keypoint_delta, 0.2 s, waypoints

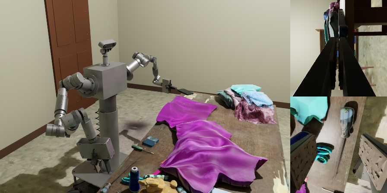R -192 717 986, 22 97 8, -93 18 32, 48. L 314 830 2520, 71 0 -70, 0 100 1, 2. Base. Camera 846, 0 34 94, 100 0 0

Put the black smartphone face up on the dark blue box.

R500500500495501501504499498 L507507485500536499500463500 B500500501
